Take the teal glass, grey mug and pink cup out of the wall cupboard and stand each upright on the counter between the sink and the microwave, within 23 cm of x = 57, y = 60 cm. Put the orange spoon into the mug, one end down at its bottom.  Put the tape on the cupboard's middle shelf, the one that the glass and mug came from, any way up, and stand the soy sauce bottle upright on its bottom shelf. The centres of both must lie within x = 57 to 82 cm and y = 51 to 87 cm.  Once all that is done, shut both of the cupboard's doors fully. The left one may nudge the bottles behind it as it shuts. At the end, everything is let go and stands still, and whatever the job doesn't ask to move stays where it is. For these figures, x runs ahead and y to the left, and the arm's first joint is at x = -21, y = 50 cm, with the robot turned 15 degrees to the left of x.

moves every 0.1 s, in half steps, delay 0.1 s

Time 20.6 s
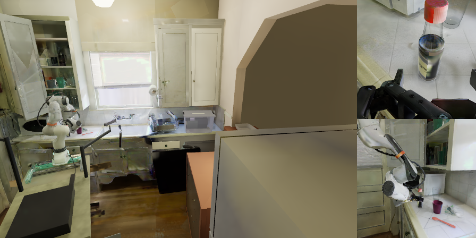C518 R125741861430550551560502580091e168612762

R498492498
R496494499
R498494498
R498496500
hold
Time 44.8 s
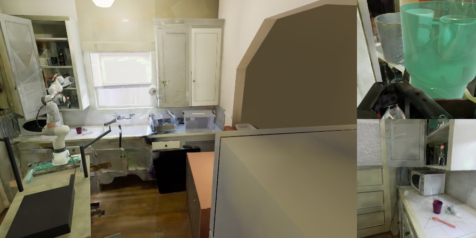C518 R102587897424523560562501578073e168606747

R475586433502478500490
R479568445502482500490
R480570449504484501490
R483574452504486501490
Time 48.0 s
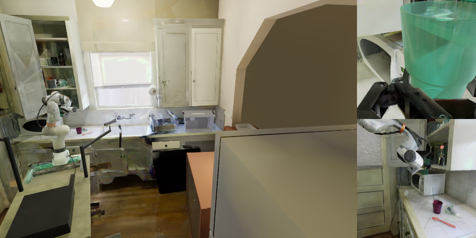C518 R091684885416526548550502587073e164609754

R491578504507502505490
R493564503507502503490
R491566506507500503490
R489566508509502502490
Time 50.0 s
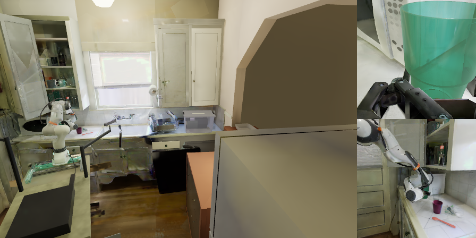C518 R085742889417526550552504585073e156633785

R499530516511504502490
R501524514511504502490
R503518514510502500490
R503514514510502500490
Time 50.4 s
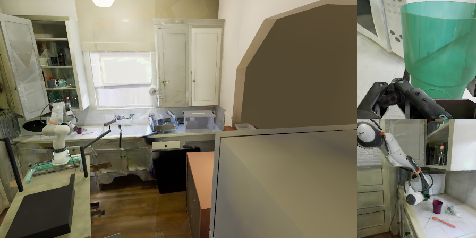C518 R084748889417525550553503585073e155637788

R503510514508502500490
R505510513508504500490
R505510513508504500490
R504506511510504500490
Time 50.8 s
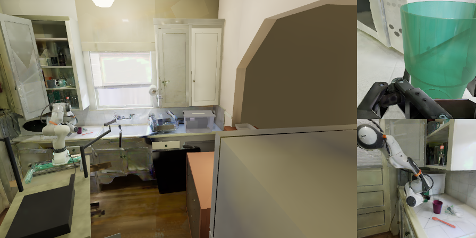C518 R084752889417526550553504585073e155639790

R504500511511502502490
R506498509510502500490
R506498509508502500490
R508498509508502500490
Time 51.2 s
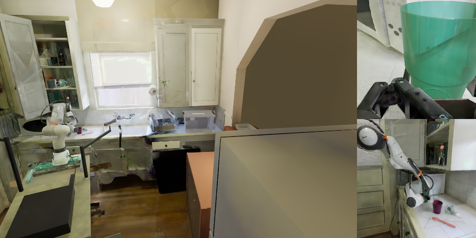C518 R084752890417525550553503585073e155640790

R508498509508502500490
R508498509508502500490
R507498507
R505498505
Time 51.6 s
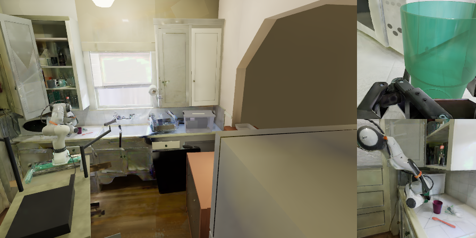C518 R085752891417523552553501585073e155641791

hold
hold
hold
hold
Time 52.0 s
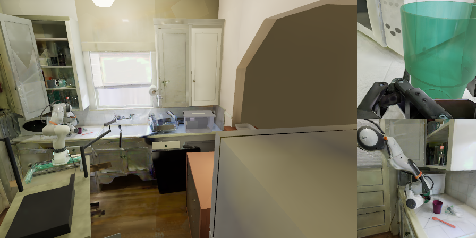C518 R085752891418522552553500585073e155641791

hold
R498500498498500498518
R498500498498500498518
R498500498498500498518
R500500498498500498512
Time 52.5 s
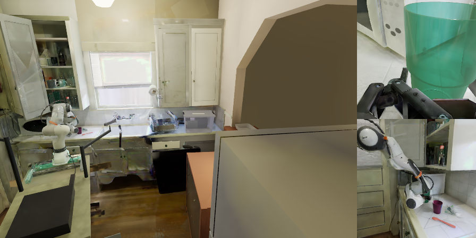C518 R085752891418522552553500585083e155641791

hold
hold
hold
R516496489
R533492480
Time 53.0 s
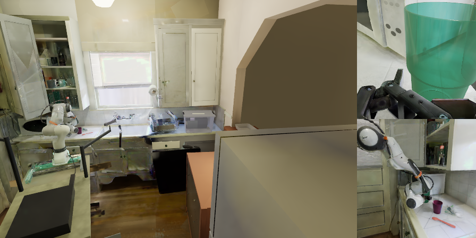C518 R085752891418522552553499585091e155641790

R554484461
R571476444
R564470441
R550468421500494502500
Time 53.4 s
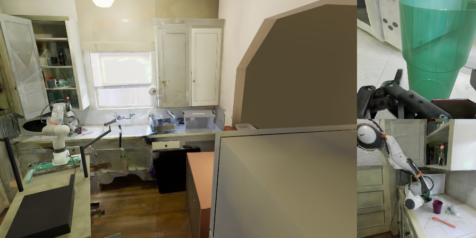C518 R091753889419525553555500584091e156638789

R534472402500488498500
R518476413502488498500
R500478404501486496500
R487482399501484496500
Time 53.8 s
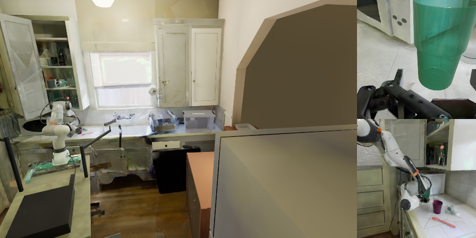C518 R097751879418527551553501585091e159632785

R479486390501480494500
R457486390501478494500
R443484395500476492500
R435484402500476490500
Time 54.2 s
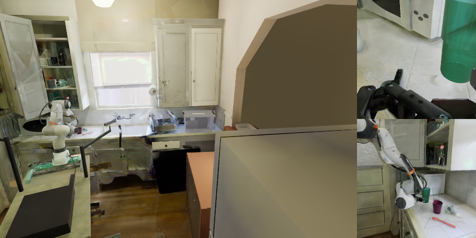C518 R092751867416530544547501588091e158628781

R425488415500476488500
R419488426500478488500
R414488435500478488500
R413490439498478488500
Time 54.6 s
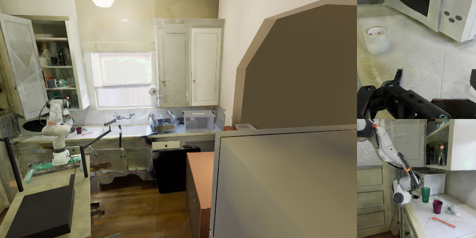C518 R081751858414534537539500592091e154626778

R412492445498478488500
R414492453496480489500
R439494467496486491500
R446494472495488493500
